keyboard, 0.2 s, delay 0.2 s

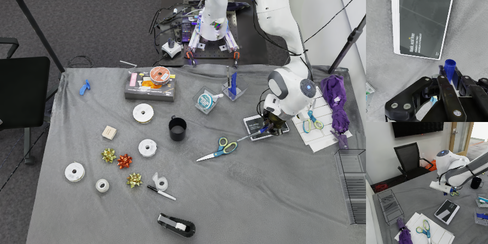R 381 1260 592, -19 98 -1, 36 6 -93, 17. Camera 1381, 1 90 45, 100 -1 0

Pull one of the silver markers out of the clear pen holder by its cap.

> d12 f23 s16 k1 e2 j2 x16
